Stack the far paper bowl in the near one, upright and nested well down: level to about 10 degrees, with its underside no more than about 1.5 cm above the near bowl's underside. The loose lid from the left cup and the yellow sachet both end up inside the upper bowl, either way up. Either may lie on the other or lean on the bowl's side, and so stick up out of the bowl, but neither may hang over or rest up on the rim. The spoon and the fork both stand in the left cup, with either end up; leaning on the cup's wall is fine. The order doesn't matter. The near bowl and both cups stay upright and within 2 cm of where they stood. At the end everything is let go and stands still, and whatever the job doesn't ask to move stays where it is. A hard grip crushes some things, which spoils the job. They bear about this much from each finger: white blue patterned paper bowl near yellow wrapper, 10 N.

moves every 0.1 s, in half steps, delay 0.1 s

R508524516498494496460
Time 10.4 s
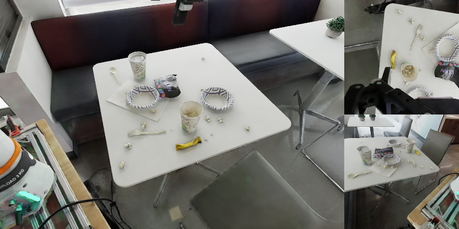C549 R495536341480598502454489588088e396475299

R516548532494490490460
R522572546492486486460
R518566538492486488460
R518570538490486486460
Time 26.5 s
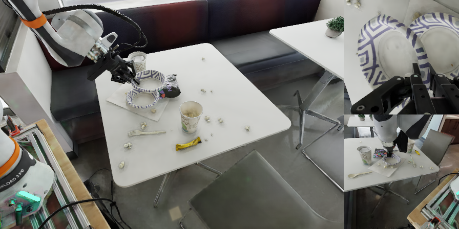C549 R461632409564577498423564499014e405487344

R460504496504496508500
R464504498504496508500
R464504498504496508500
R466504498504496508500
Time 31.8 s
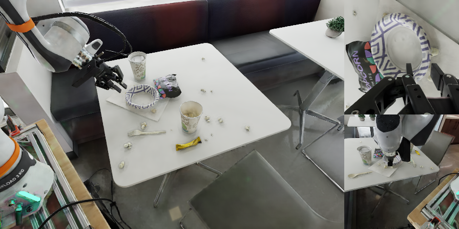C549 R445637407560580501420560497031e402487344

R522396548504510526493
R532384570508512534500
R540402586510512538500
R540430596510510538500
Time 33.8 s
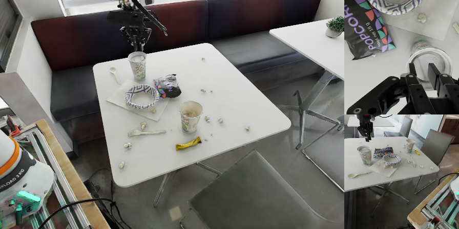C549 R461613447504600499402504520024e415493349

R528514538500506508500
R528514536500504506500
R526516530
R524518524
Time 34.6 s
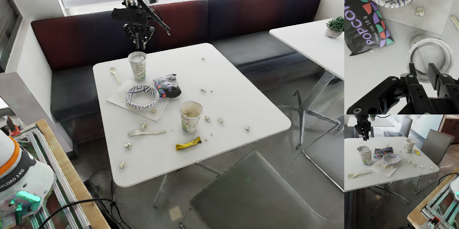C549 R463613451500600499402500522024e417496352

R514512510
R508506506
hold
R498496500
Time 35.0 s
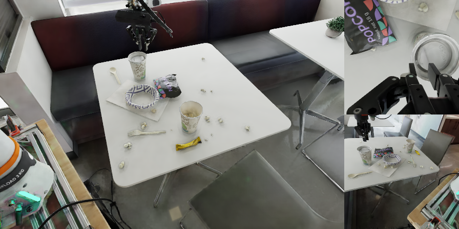C549 R465615452499600499403500523024e419499354

R496494498
R498496496
R498498494
R500498494
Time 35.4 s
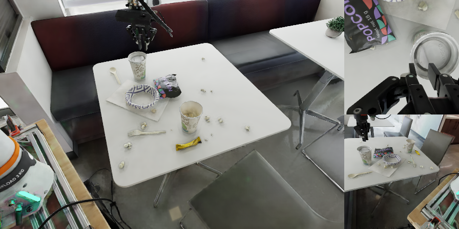C549 R465615453499600499403499522024e419499354

R500498494
R500498494
R500498494
R500498494
R506516490
R512532488
R514534488
R514542494
R514544500
R512544506
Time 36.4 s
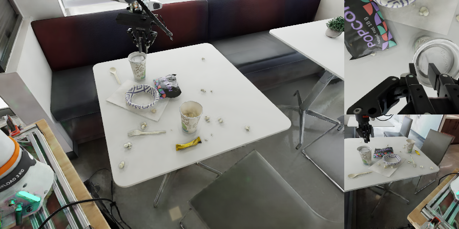C549 R465618450498600497403499523024e420499354

R512538510506500496500
R512534512506500496500
R512532512506500496500
R512532510506500496500
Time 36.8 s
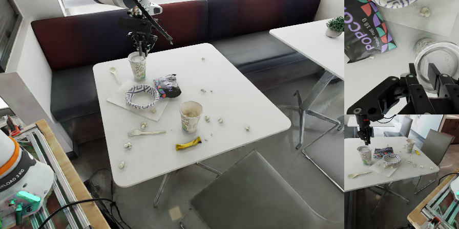C549 R465622450498600497403499523024e421501355

R512530510504500496500
R512530510504500496500
R512530510504500496500
R514524512506500496500
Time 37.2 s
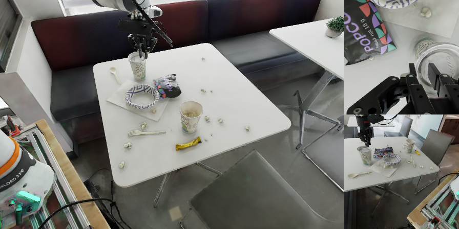C549 R465624450498600497403499523024e421501356

R514520512506500496500
R514516512506500496500
R512514512506500496500
R512514512506500496500
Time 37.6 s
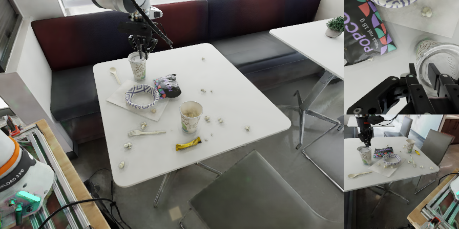C549 R465625450498600498403499523024e421502356

R510514508
R506512504
R502506502
hold
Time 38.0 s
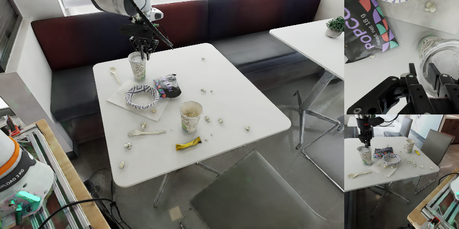C549 R467627451500600500403500524024e422503357

hold
R498496500
R498496500
R498496500
R498496500
R498496500
R500496500
R500496498
R500496498
R500496498
R500496498498500500476
R500496498498500500476
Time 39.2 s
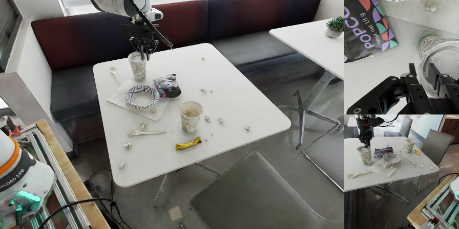C549 R466627451500600500403500523023e422503357

R500498498498500500479
R500498498498500500489
hold
hold
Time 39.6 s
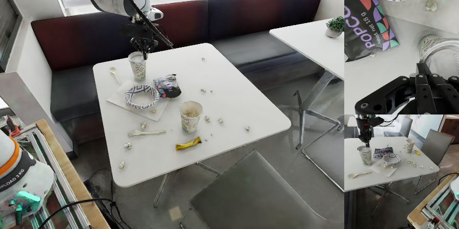C549 R467627451500600500403500523002e422503357

hold
hold
hold
hold
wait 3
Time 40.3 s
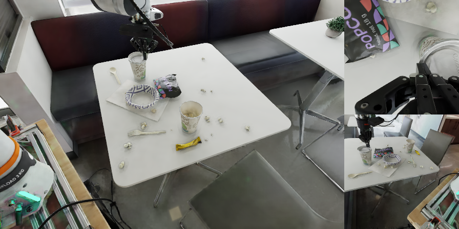C549 R466627451500600499403500523002e421503357

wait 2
R500492502
R500484500
R500464500
R498448500
R504434474
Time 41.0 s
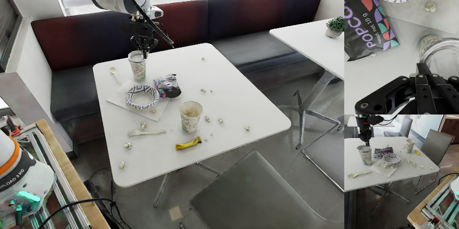C549 R467625451500600499403500523002e421502356

R508426448
R512440420
R512460396
R510476384
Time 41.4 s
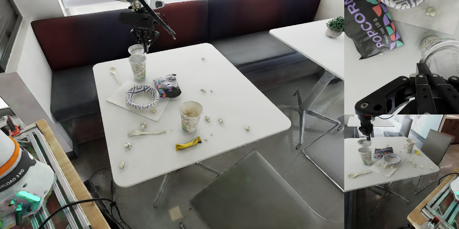C549 R469615447501600499403501525002e419497352

R502488404
R500498410504496502498
R502504412506496502498
R506510406508496500498
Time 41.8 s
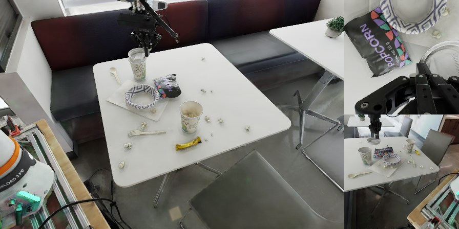C549 R472612433500600496403501525002e418491344

R504508424510496500498
R504524428510496500498
R502538432510496500498
R504554430510496500498
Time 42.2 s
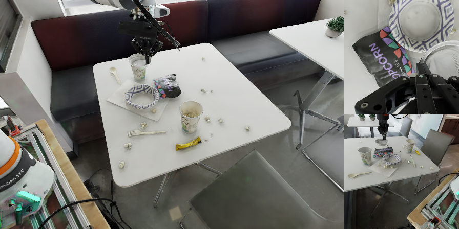C549 R474614421500600495403501524002e417487338

R502546446510498502498
R502556454510498502498
R502564462510498500498
R504566468510498500498
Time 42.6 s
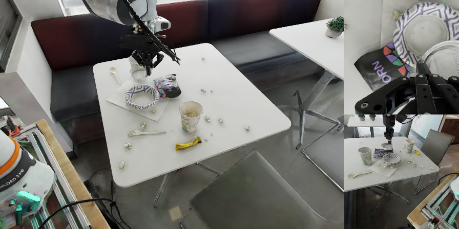C549 R475622412500600496403501524002e418487337

R506574470508498500498
R508580472508498500498
R510572480508498500498
R508564486508498500498
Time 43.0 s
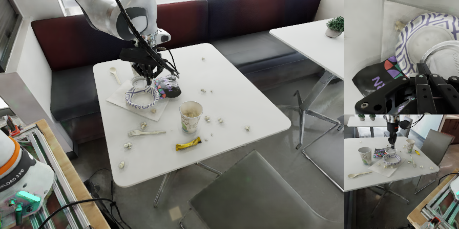C549 R475631406499600496403500524002e420488338

R508544494508498498498
R506526502508498498498
R506530506508498498498
R504538506508498498498
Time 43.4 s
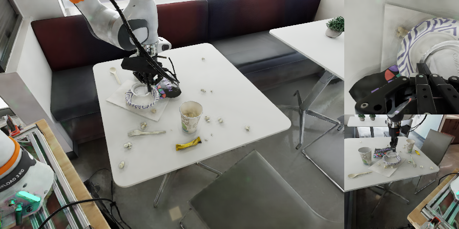C549 R475636404499600496403500524002e422490340

R504540506508498498498
R504544506508498500498
R504542506508498500498
R506538506508498500498
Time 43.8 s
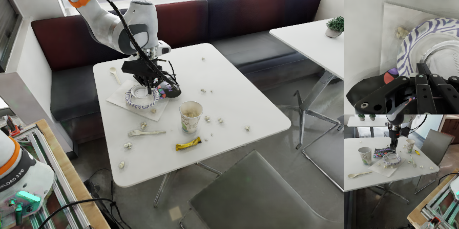C549 R475640404500600496403500524002e423492342

R506530508508498500498
R506528510508498498498
R508528510508500498498
R508528512508500498498
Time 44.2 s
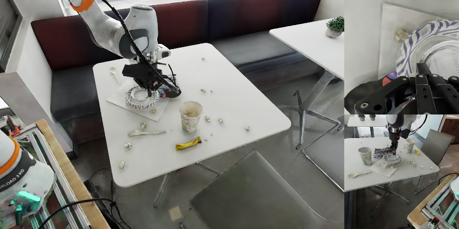C549 R475643403499600496403500523002e425493343

R506528510508500500498
R506528510508500500498
R508522512508500500498
R508518512508498500498
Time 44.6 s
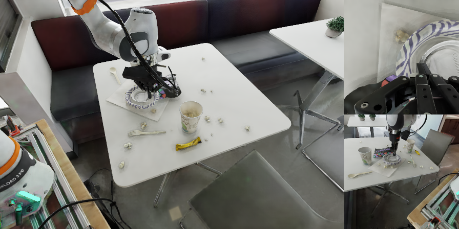C549 R475645403499600496403500524002e425494344

R510514514508498498514
R510512514508498498509
R510512514508500498508
R508512514508500500500
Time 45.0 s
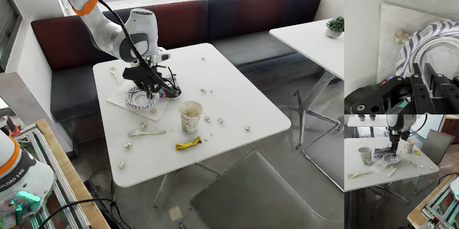C549 R475646403500600497403500523012e426495345

R506512510506500500500
R504510508
R502506506
R498502506
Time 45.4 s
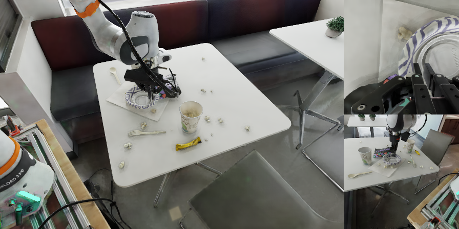C549 R476647404500600499403500523011e427496345

R498498504
R498496502
hold
R498498498
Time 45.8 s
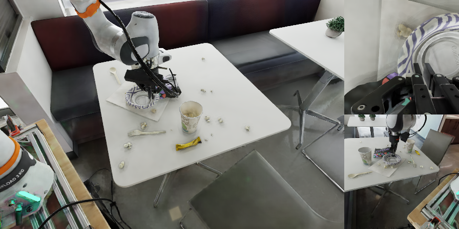C549 R476648405500600500403500523011e427496345

R498498496
R498498496
R498498496
R498498496
R498498496
R498498496
R498498496
R498498496
R498498496
R498498496
R498498496
R498498498
R498470498
R498442498
R500416494
R500398488500504500500
R506372472502512498540
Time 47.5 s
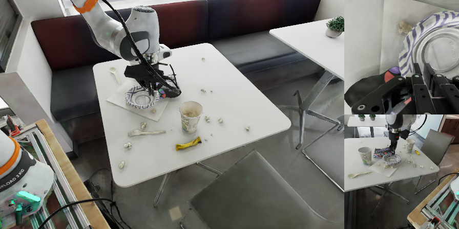C549 R477642406500600500403500523011e425493343

R510356458502518498540
R514342446504526496538
R514334442504530496529
R514334440504530496520
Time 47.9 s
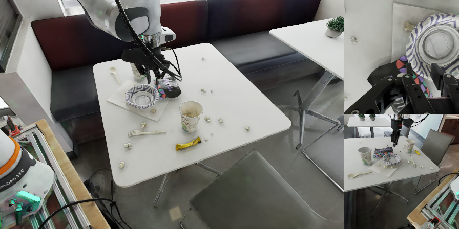C549 R480622402502600502405501531036e417485332

R514334440504530496511
R522346428504532494500
R532356418504534494500
R538394408504532494500
